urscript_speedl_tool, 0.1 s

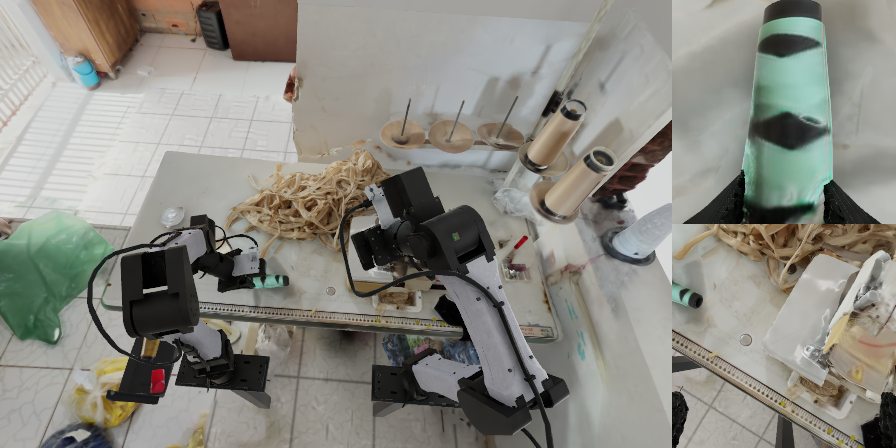R 102 610 342, -22 87 45, 90 0 44, 94. L -199 909 380, 54 84 3, 7 -1 -100, 32. Camera 926, 2 85 52, 100 -3 0

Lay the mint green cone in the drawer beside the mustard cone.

speedl(in_tool([0.000, 0.000, 0.000, 0.00, 0.00, 0.00]), a=5) # right
rq_move(0) # right
speedl(in_tool([0.068, 0.047, -0.164, -0.02, 0.02, -0.15]), a=5) # left
rq_move(255) # left
